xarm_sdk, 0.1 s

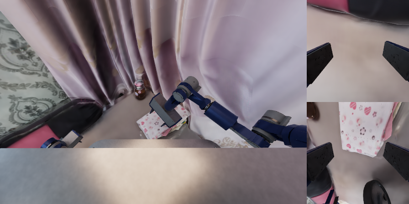R 442 -18 173, 14 24 -96, -71 -65 -27, 85. L 305 444 92, 19 24 -95, 80 -60 1, 84. Base. Camera 118 0 901, 50 1 -86, 0 -100 -1
right.set_servo_cartesian([441.6, -17.6, 172.6, -164.5, 4.5, -46.6])
right.set_gripper_position(843)
left.set_servo_cartesian([304.6, 444.4, 91.6, 179.7, -17.6, 53.2])
left.set_gripper_position(834)
base.move(0.0, 0.0, 0.0)

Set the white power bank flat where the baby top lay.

right.set_servo_cartesian([441.7, -17.4, 172.7, -164.5, 4.5, -46.6])
right.set_gripper_position(850)
left.set_servo_cartesian([304.7, 444.3, 91.7, 179.6, -17.6, 53.3])
left.set_gripper_position(844)
base.move(-3.3, 2.2, 1.1)
